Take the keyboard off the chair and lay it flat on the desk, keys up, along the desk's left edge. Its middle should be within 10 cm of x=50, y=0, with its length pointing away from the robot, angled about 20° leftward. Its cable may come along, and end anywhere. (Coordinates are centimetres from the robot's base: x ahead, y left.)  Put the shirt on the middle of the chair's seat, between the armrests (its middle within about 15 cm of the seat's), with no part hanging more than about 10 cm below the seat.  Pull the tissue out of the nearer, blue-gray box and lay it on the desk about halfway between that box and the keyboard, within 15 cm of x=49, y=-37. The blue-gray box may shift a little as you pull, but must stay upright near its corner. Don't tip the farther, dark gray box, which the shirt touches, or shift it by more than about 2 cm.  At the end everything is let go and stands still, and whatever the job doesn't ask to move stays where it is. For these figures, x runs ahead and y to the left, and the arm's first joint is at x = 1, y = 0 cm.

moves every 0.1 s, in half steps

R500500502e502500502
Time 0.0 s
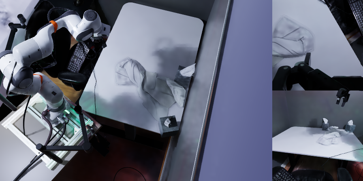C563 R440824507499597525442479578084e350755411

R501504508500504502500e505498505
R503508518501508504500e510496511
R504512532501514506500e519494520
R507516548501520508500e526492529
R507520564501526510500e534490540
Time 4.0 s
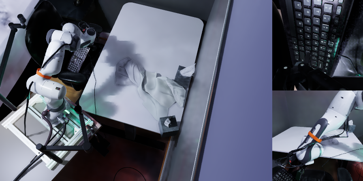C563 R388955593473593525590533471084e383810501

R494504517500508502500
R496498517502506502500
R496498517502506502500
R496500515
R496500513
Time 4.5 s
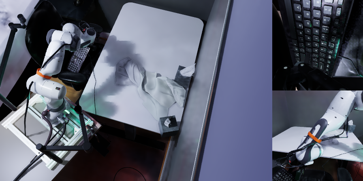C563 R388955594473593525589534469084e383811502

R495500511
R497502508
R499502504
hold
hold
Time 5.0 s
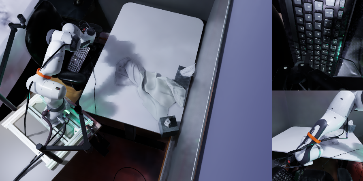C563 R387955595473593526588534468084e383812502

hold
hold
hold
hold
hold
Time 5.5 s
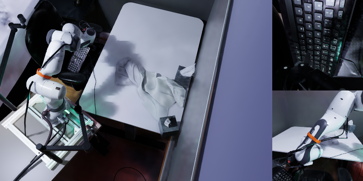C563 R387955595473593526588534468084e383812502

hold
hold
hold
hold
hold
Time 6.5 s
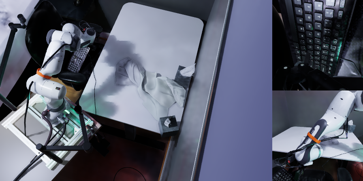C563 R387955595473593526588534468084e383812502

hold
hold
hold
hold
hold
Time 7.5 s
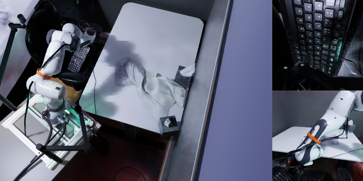C563 R387955595473593526588534468084e383812502

hold
hold
hold
hold
hold
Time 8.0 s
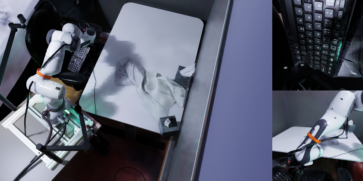C563 R387955595473593526588534468084e383812502

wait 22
R488522502503496506500
R478544501506492511500
R470566504508490515500
R471580506510490517500
R478576515510494515500
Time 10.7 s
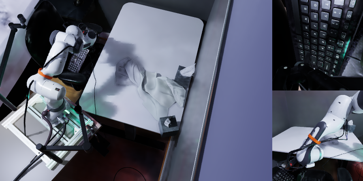C563 R382961593465590526588541475084e388816501

R481568525512496514500
R484556531512496512500
R484548533512496512500
R488542530510496511500
R490538526508498511500
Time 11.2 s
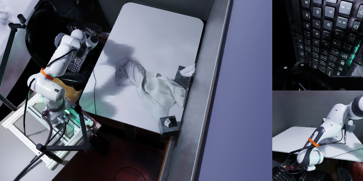C563 R379967594458586529586548481084e393825501

R489536524508498511500
R489534522506496511500
R489534522506496511500
R489532522506496511500
R491528520505498509500
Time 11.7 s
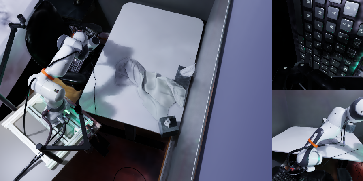C563 R377970596453583531584553485084e394829501

R494526517503500508500
R496522515503500506500
R498520512
R497520510
R499518510
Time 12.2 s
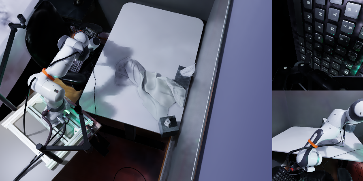C563 R376971597452582531583554487084e395832501

R499518508
R501514508
R503508506
R503502504
hold
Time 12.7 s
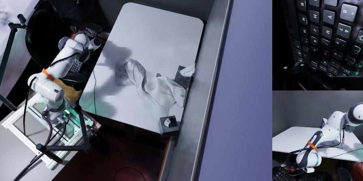C563 R376973598451581532582555486084e395835501

R500496500
R498496498
R497498496
R497498496
R499498496
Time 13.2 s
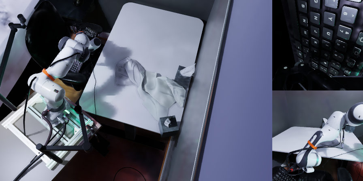C563 R376973598451581532582556486084e395835501

R499498496
R499498496
R499498496
R499498496
R501498496
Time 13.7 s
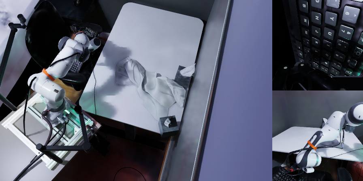C563 R376973598451581532582556486084e395835501

R501498496
R503498495
R503498495
R501498496
R503496493498500498460
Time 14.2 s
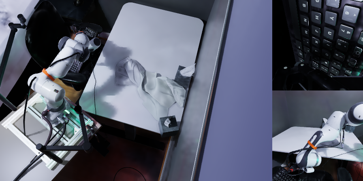C563 R376973598451581532582555486083e395834501

R501494494500500498460
R501488494500500500460
R501486492500502500460
R497484492500502500460
R495484493500504500460
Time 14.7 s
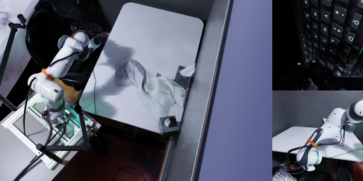C563 R376969596450581531582555487055e395830500

R491476491500504498460
R488470490502504498460
R482460488502504498460
R478452489502504500460
R470446490502506500460
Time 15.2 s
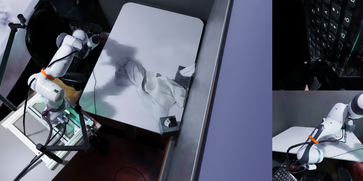C563 R373963593450581530582555487038e395822500

R467442493502506500460
R461444497502506498464
R460446502502506498469
R466454505502506498473
R471462508502506498476
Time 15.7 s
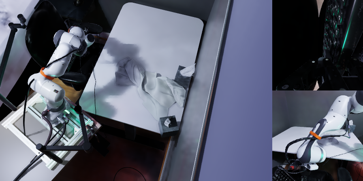C563 R365954591450581530582556488021e394814498

R483468508500506498479
R490466512500506500479
R492450513500506500479
R494436515
R497406523
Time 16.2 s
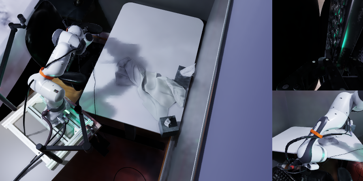C563 R364950591451582530583555487020e393809497

R498382527
R496356529494500503490
R493338525487496506490
R495330521478492505490
R500330516472490504490
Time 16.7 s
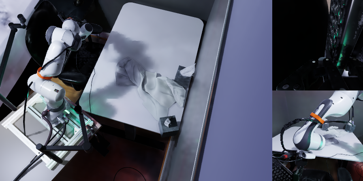C563 R364927594448582525581556485020e388796493

R504334512470490502490
R508340511468490503490
R522352495466488503490
R535362479464488503490e476472487
R554382454464488501490e482478488
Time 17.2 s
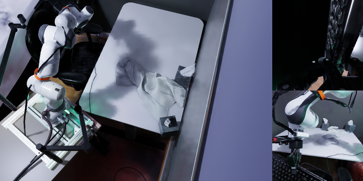C563 R366900591443582504580557481020e383785487

R566400436466488501490
R563422430470488500490
R556440436474490500490
R547454447477492497490
R541464460481494497490e494498501
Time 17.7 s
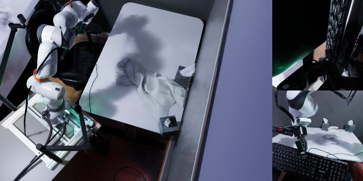C563 R376887577441579487580556477020e382780484

R534468471485496496490e490500503
R529472480487496496490
R518472487492496499490
R515476492494496499490
R515478494494496499490
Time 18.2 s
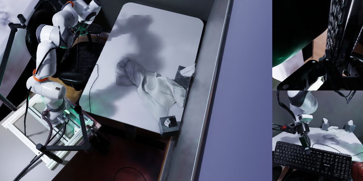C563 R380884572441578481580554474020e381780484

R517480494494496499490e487506510
R517480494496496499490e485506510
R516480496496496499490
R508482503
R505484507
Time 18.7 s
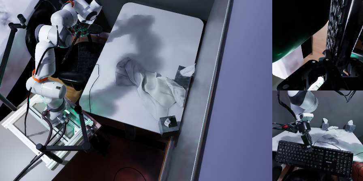C563 R382882569441578478580553473020e379779484

R503486510
R503488510
R504488512
R504488512
R503490510
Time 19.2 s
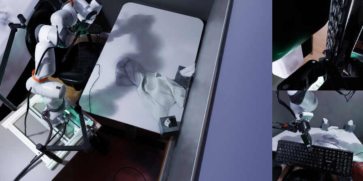C563 R382881569441578478581553474020e379779484

R503496508
R503502506
R503506504
R502508502
R502508502
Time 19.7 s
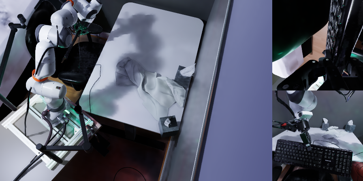C563 R382880570441578478581554475020e379780484

R502506500
hold
hold
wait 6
R521500475
R542500452
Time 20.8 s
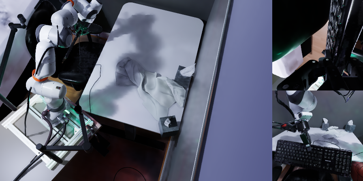C563 R383881570442578477581553474020e380780485

R545500447
R551500432500498502490
R552498422
R555498415
R540496428e494470471
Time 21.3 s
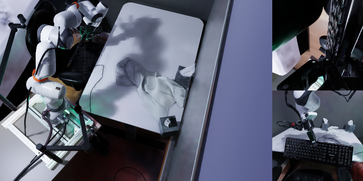C563 R395882560442578476581552473020e383778482

R540496426503496504490e492470471
R540496424
R543498419
R533498431
R536496428502496502490
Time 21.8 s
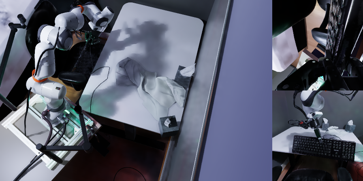C563 R405883548442577475581552472020e384776479

R540496424
R547496419502494502490
R538496428503496504490
R540496428505496503490
R542496425505496503490
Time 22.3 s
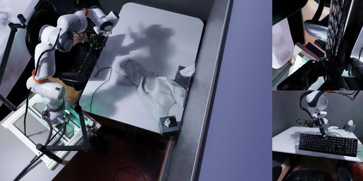C563 R415884537442577473581552472020e386774476

R547496419505494503490
R537496430503496504490
R539496430503496504490
R540498428502496502490
R547498421504494501490
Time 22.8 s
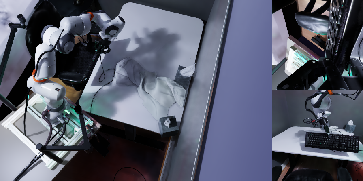C563 R426884525442576472581551472020e389774473

R535498432505494503490
R529516435505496503490
R522538440505496503490
R513540452504494501490
R502558469504494501490
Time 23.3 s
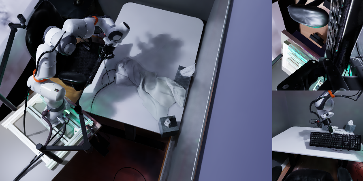C563 R432888515441575472580553472020e392774472

R492570485504494499490
R485578496504494499490
R480580501504496499490
R480568505506496501490
R481556507506498501490
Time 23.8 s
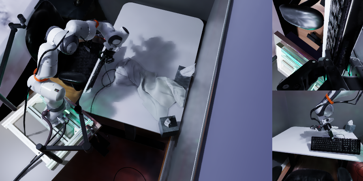C563 R431899513442575470581552472020e393777475

R483548508508498501490
R483542508508498501490
R495536505508500501490
R506532499508500501490
R516528496510502501490
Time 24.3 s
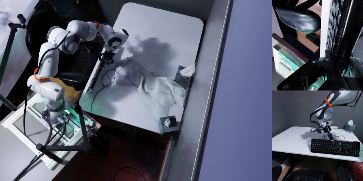C563 R431905513442575469581552473020e394780477

R523528495514504498490
R528532496521510491514
R528536496530516486500
R528544498539522476521
R519544493545524475515
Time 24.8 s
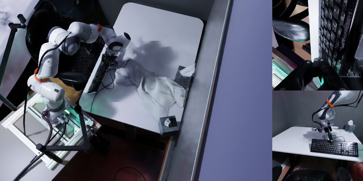C563 R438910514446582483583549473038e395778475

R505538491547524475515
R498532488549524475509
R494532487547524473514
R494532483547524473507
R494534483543522474507
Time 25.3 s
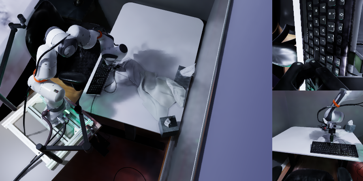C563 R442918515459590515586543472057e394773468

R495534478541518474500
R499526476531514477500
R504520473523510481500
R512490470514506486500
R516464471508504489500
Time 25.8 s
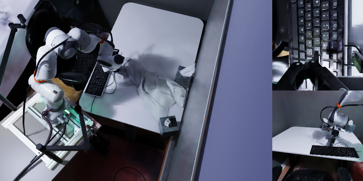C563 R444921514469589534587541473059e394770464

R520420471505504491500
R518384471501502492500
R519366463499502496493
R521360461500502498493
R507404463498502498495
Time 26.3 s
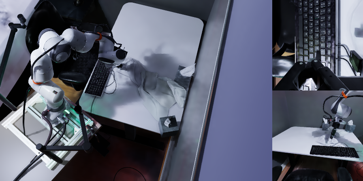C563 R452900513472589536589538474052e389763454

R494452469
R482492474
R479514477
R481520478
R485518480
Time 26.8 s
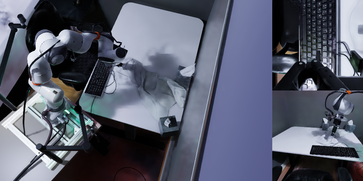C563 R451895511472589536588539473052e386760449

R490512485
R497506490
R501502494
R504498497
R504496499
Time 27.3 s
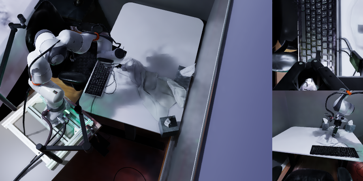C563 R450897509473590535588537472052e386760449

R502496500
hold
hold
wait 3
R514500498500498498500e507502503
R549498489499490492500e518510510
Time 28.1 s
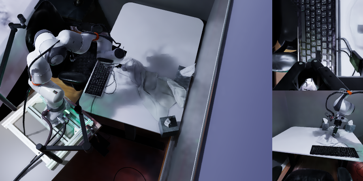C563 R451896509474590534589537473052e386760449

R600496478495478482500e537520517
R660496459490464473500e564532523
R712500440485454468500e591550528
R743508419481446466500e615566528
R754518399477442469500e632580522
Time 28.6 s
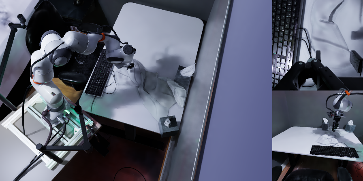C563 R481892497488597521599514491052e394764449

R750524384474440473500e639588509
R733526376473444480500e637594495
R705524380474450486500e627592484
R665524396479460493500e608584479
R615524429486470498500e582568482
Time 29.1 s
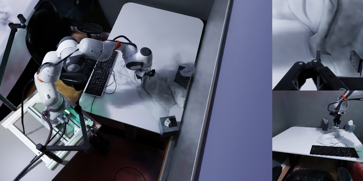C563 R519891472502600501598498518052e411774447

R568524468494480503500e557550490
R532522496499486506500
R511520508501490508500
R503520510501492510500
R503520506501494510500
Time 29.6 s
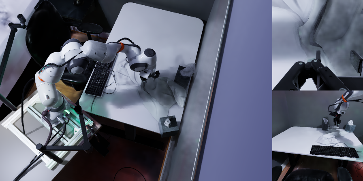C563 R525892469503600499597497523052e415778446

R502520502501494510500
R506520501501496506500
R506514499
R504508501
hold
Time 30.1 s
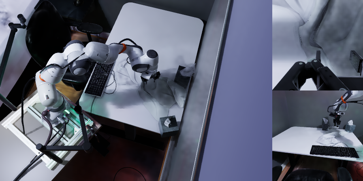C563 R526895469500600499597500525052e418780446

R499496504
R496494503
R496496501
R494498499
R494498499
R494498499
R494498499
R494498499
R494498499
R494498499
R494498499
R496498501
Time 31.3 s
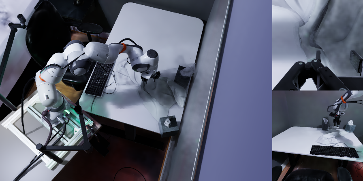C563 R526894469500600499597500525052e418780446

hold
hold
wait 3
R504526499
R505552495
R511576492
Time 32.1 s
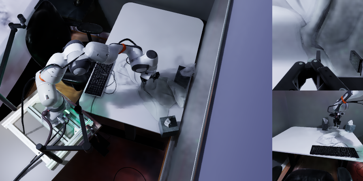C563 R524896469499600500597501525052e418780446

R517596492
R517590492
R517578494
R516562496
R514552498
